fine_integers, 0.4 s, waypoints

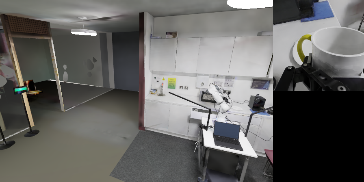R 421 -194 134, -3 -89 -46, -98 11 -14, 83. Camera -2589 581 1160, 88 36 -30, 37 -93 0
42068,-19444,13392,14074,-17191,10085,8269

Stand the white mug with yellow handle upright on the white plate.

45881,-32753,10442,14398,-13337,11441,4258
